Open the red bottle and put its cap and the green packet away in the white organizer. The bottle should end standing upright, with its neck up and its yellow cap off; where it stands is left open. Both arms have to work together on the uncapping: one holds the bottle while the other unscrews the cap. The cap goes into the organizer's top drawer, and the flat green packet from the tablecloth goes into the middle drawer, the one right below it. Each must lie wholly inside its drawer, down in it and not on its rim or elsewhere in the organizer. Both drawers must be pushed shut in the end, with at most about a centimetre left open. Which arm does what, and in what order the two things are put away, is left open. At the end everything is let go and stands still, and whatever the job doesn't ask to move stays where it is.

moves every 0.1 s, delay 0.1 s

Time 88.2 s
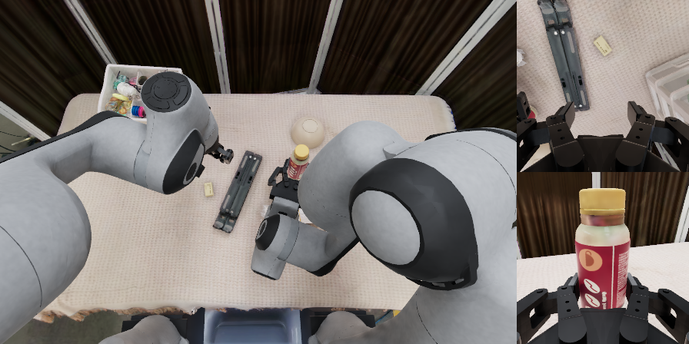C568 R534690330532516593595499468048e553566268 L477660324501598518413492549062e442544215

L591488503489511502500
L592493508489511502500
L592496512489512502500
L587503521491509503500
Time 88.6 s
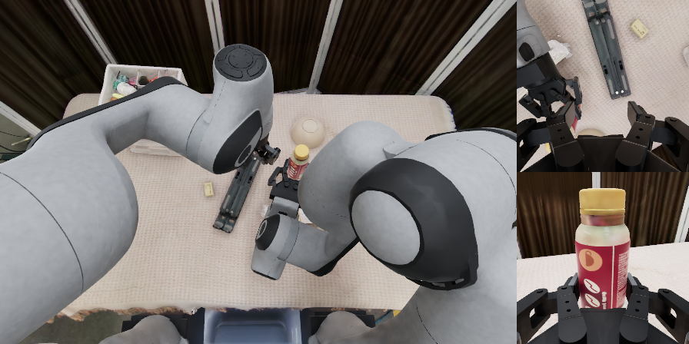C568 R534690330532516593595499468048e553566268 L508653321503600506423498564062e446546225

L583510528493507504500
L567515532496503503500
L554519533498500503500
L533516527500498503500
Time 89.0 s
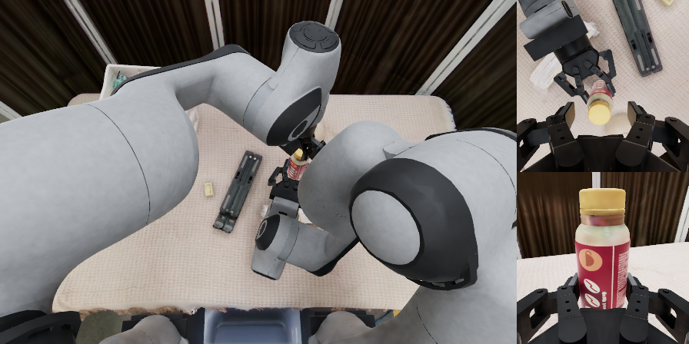C568 R534690330532516593595499468048e553566268 L528654324502600499429502570062e451551239

L517511520501497503500
L507505514502497503500
L502501511503497504500
L500500509503497504500
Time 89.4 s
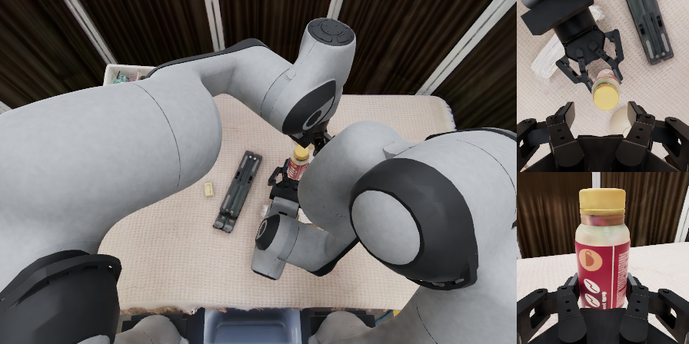C568 R534690330532516593595499468048e553566268 L534658328503600497429504570062e454556248

L500500508503497504500
L501502506502497503500
L501503504501498502500
L500503503
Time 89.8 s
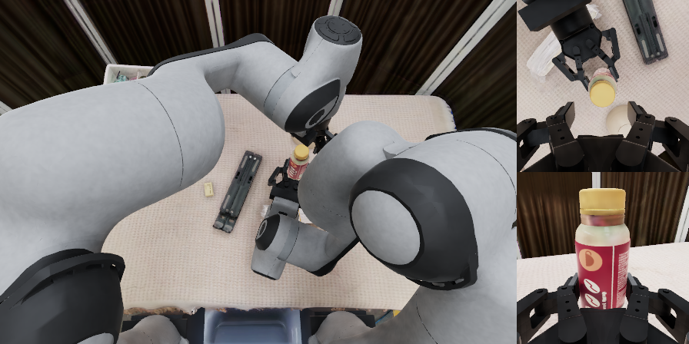C568 R534690330532516593595499468048e553566268 L534657330500600499428501569062e455556248

L499502502
hold
hold
hold
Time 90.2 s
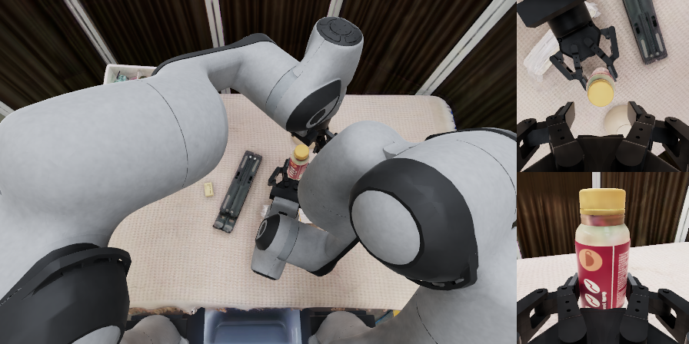C568 R534690330532516593595499468048e553566268 L534658330500600499427500568062e455557249

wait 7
L499507497
L498515496
L497523496
L497529496
L499530499
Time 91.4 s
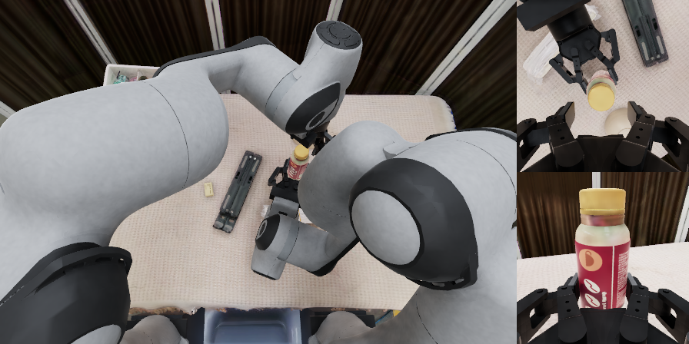C568 R534690330532516593595499468048e553566268 L533661329498600498427500569062e455557250

L501529502
L502525503503499498500
L503520503503499498500
L503514503503499498500
